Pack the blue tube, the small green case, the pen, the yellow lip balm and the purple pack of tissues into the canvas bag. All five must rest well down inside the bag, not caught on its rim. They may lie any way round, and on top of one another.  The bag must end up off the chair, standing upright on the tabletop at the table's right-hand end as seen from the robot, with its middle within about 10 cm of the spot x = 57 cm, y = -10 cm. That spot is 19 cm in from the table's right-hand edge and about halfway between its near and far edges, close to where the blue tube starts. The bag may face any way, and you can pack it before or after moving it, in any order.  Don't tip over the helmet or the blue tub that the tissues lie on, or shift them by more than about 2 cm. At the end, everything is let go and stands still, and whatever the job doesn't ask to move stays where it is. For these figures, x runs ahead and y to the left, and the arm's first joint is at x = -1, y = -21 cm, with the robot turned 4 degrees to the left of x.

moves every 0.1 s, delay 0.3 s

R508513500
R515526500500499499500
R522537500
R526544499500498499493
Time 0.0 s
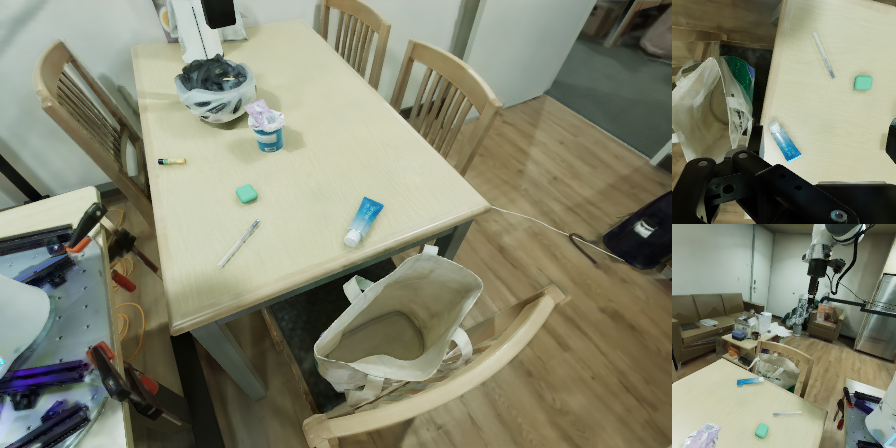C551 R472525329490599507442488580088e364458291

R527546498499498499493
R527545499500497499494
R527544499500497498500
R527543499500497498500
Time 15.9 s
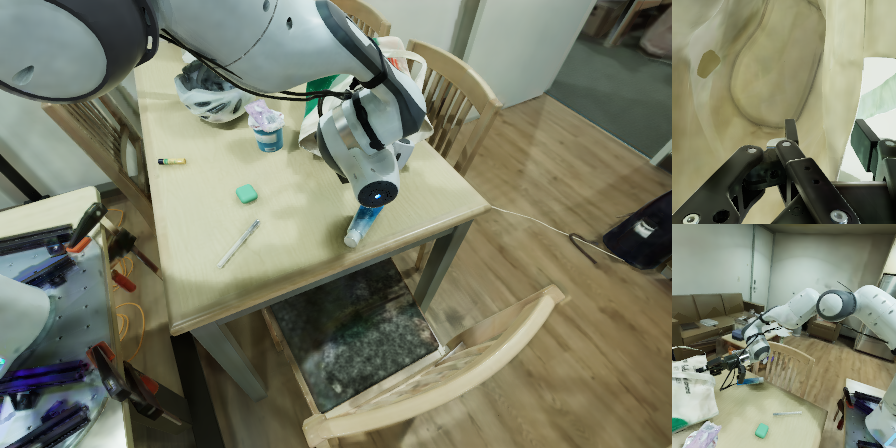C551 R518609435499511599454412509044e444518328

hold
hold
hold
R500497485
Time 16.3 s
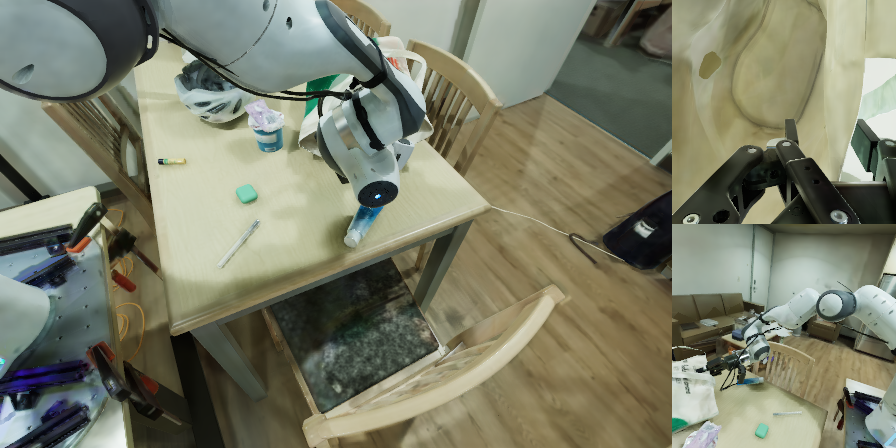C551 R518609434499512599454412510044e444518328

R501495470
R500494457
R496495448498499497500
R491497444495498494500
R486499445492497492500
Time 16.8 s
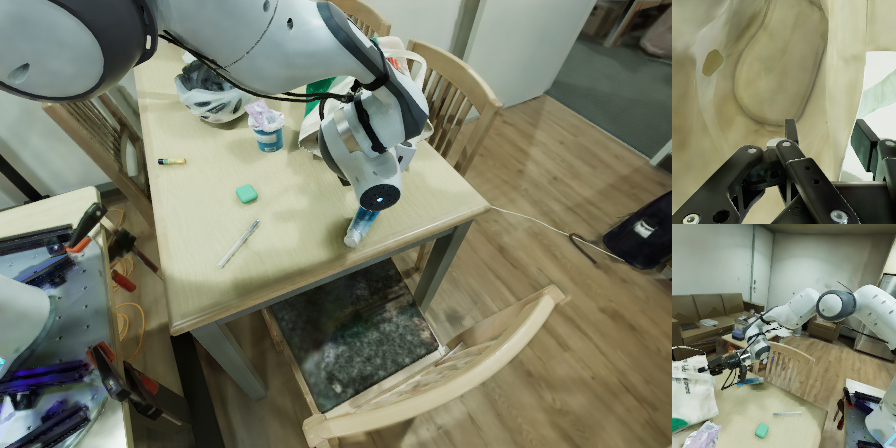C551 R520609431499511599455411510044e444517327

R482502448489496489500
R478505450486496486500
R476508451484495484505
R476511451482495483505
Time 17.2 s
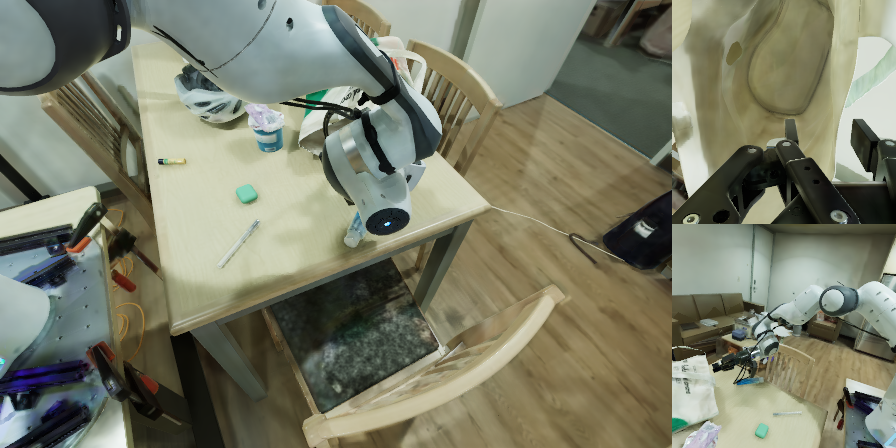C551 R522610416500515599452414513044e445512321

R477512450481496482506
R477513450481496482500
R476513450481495482500
R476514450480495482500
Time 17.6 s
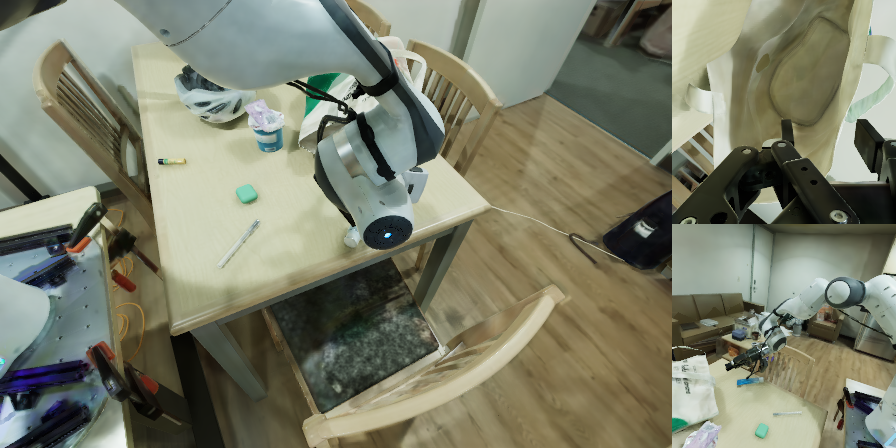C551 R519612402500528596440423523049e442504319

R476514450480495482500
R476513451480494482500
R476513451481494482506
R477513451481494482506
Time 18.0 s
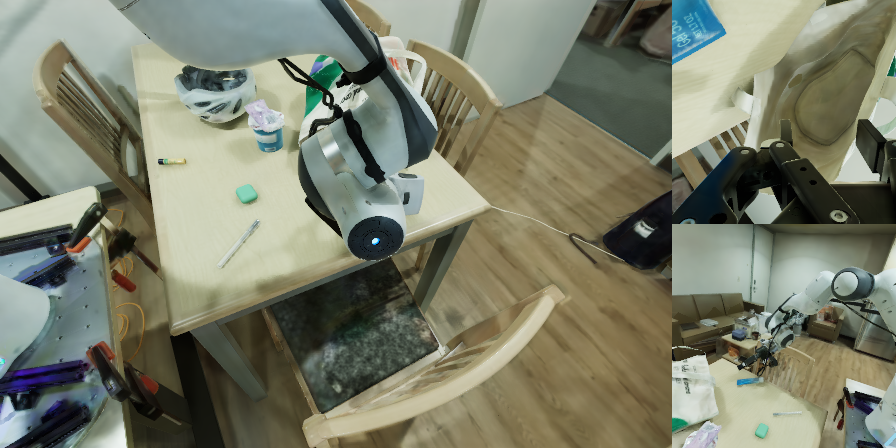C551 R517616388505544590429438534051e438497317

R477513450481494482506
R478512451481494482500
R478511451481494482500
R480511452481494482500
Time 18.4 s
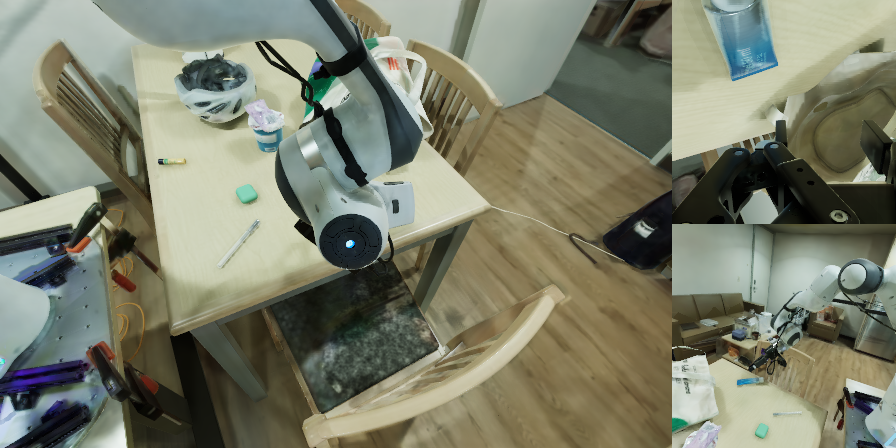C551 R514621373511557581420457541057e434490316

R481512455481494482500
R482512460482494483500
R484510471485495486500
R488512485489496490505
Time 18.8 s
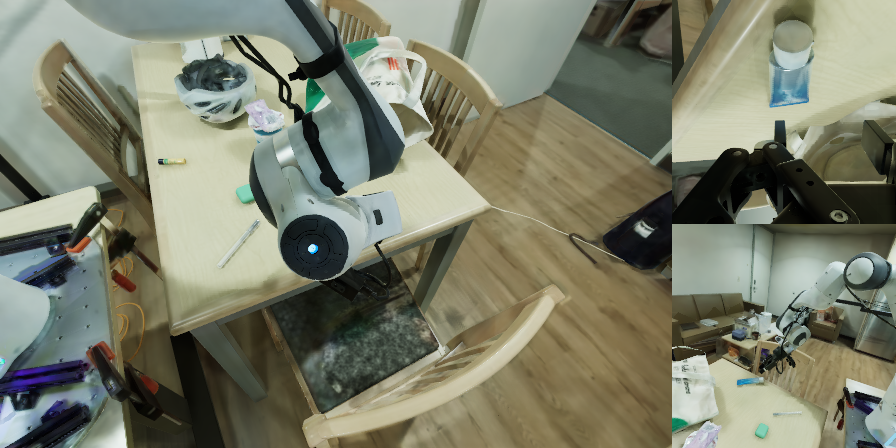C551 R511626359518568571413478544058e431486316

R491513496492496494505
R494515501494496495500
R496517502494496496500
R497518502495497497500
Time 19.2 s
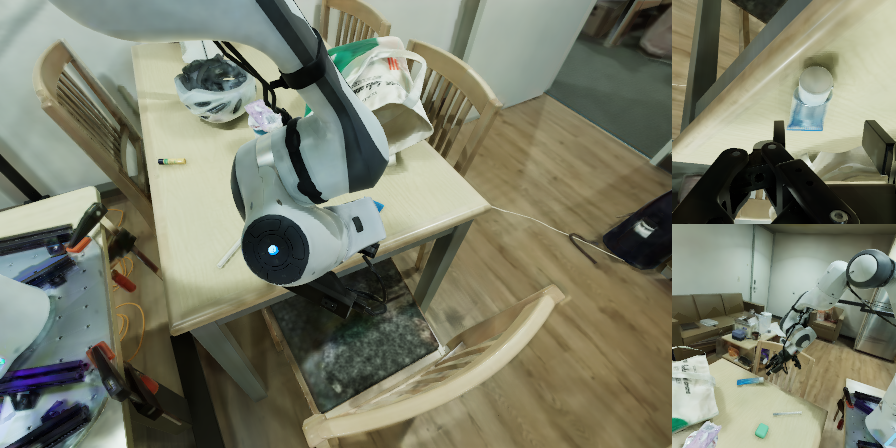C551 R509629351525574562411493544061e429485316

R499518502495497497500
R501518502496497497500
R502517502496497497500
R503517503496497497500
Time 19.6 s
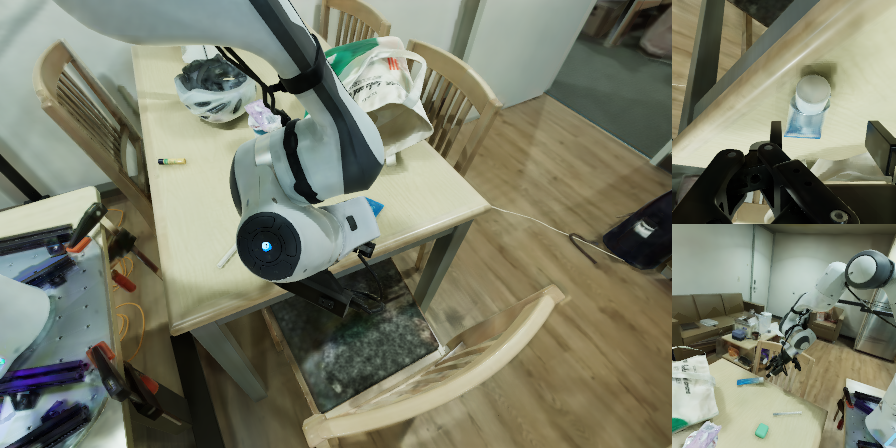C551 R508632352526575561410496544063e430486318

R502515502496497498500
R501512502496497498500
R500510501496497498500
R500508501496497498500
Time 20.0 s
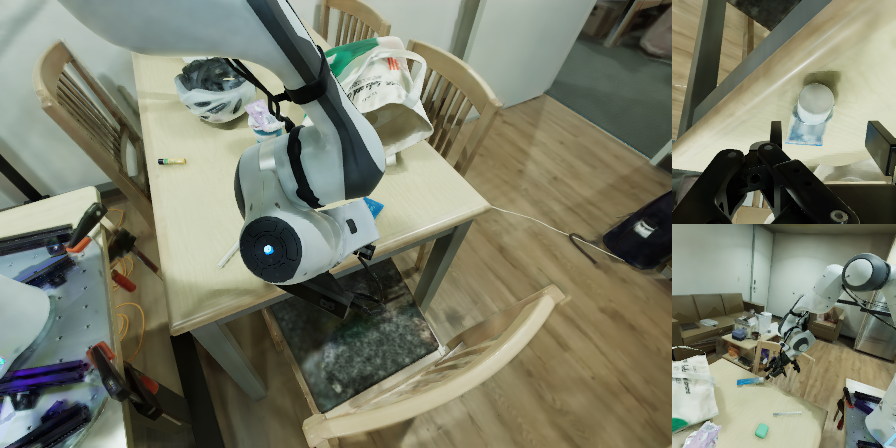C551 R508634352527575561410497544063e431488318

R499507501496497498500
R499507500496497498500
R498506501497498498500
R499505501
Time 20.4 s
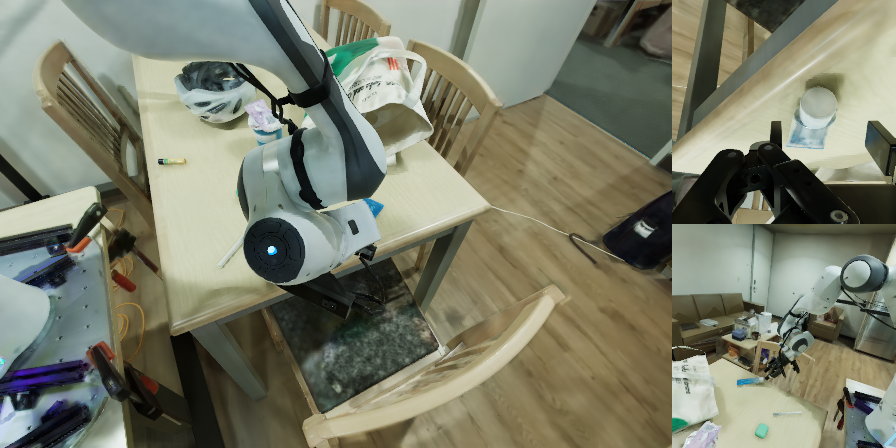C551 R509635352527575560410497543063e432489319

R500503501
hold
hold
R501498499
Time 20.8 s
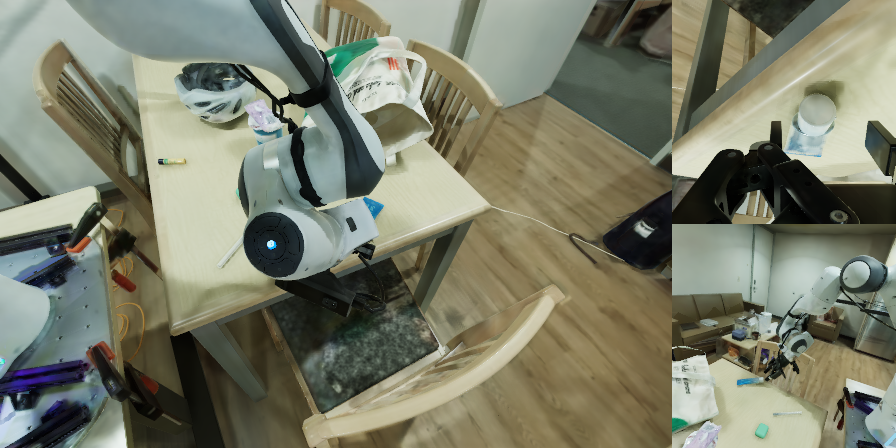C551 R508637353526577559409500541063e432489319

R501498499
hold
hold
hold
hold
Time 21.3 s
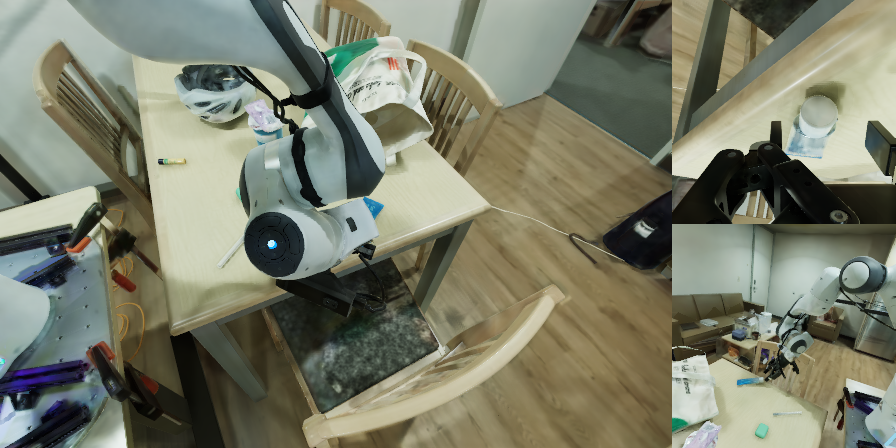C551 R509638352527577558409500541063e432490319

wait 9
R501503505
R503508510
R504511513500501501500
R505515513
R506518511
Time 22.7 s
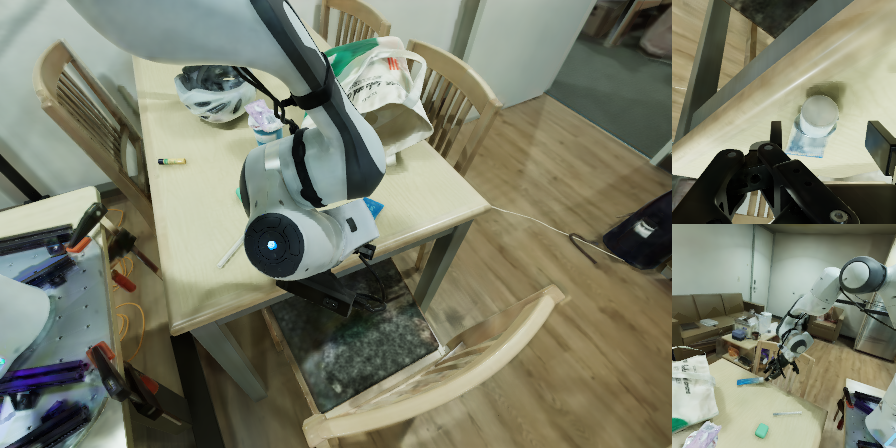C551 R509637353527576559409500542063e433490319

R505517507
R505517506
R504516506498502501500
R504516507498502501500
